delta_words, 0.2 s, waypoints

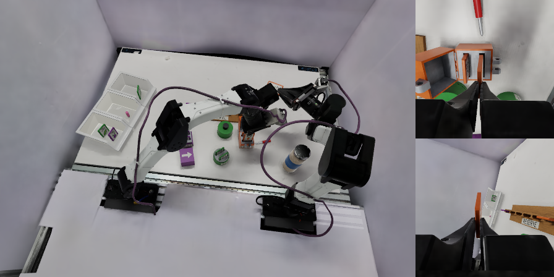R 294 657 558, -60 -3 80, 23 95 20, 5. L 191 784 445, 40 92 2, 5 0 -100, 5. Camera 891, 2 88 47, 100 -2 0

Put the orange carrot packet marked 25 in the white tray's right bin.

R left 5 down 17 near 9 tipaway 2 ccw 3 tipright 14 close 5 L left 20 up 44 away 2 cw 2 close 5
